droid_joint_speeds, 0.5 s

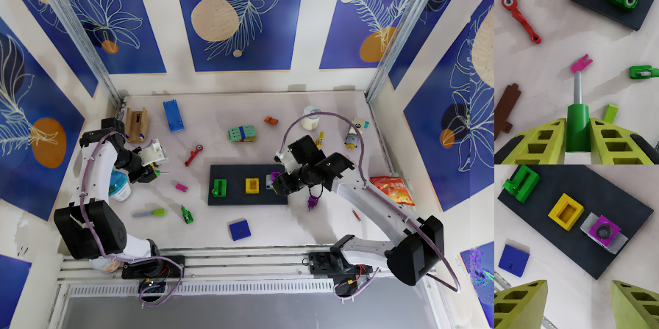R joints 34 69 58 -52 -9 2, 223 -127 158, 27 39 -88, 59 -79 -17, 50. L joints 12 83 73 -74 20 78, 269 304 162, 15 -31 -94, -91 -41 -1, 16. Camera -169 -15 949, 51 1 -86, -2 -100 -2

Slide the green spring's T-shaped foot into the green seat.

[0.50, 0.28, 0.25, 0.00, 0.29, 0.48, 0.47, 0.32, -0.33, 0.00, -0.19, 0.14, -0.14, 1.00]
